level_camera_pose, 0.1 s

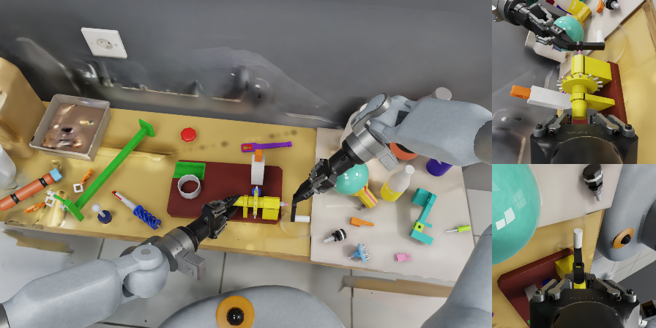R 127 897 372, -66 66 -35, -6 -51 -86, 18. L -22 916 370, 62 40 68, -1 87 -50, 24. Camera 991, 0 89 46, 100 0 0
R532724343434566465494449414018 L494729343562540568499587450024

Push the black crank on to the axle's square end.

R531724343433566465494449414000 L496729343562540567499587450000
